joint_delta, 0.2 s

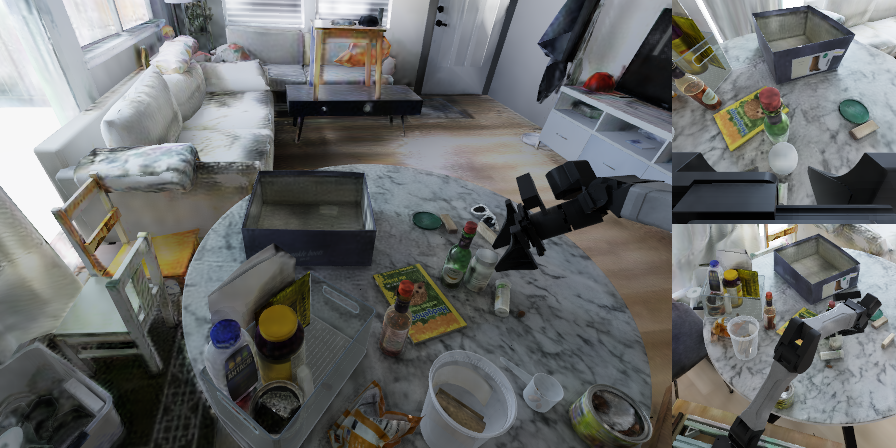R joints -29 135 120 -47 -40 -48, 512 -190 101, 64 39 -67, 50 -86 -2, 74. Camera 378 444 583, 57 -55 -62, -66 -75 5

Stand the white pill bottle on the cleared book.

R518515500521536517500
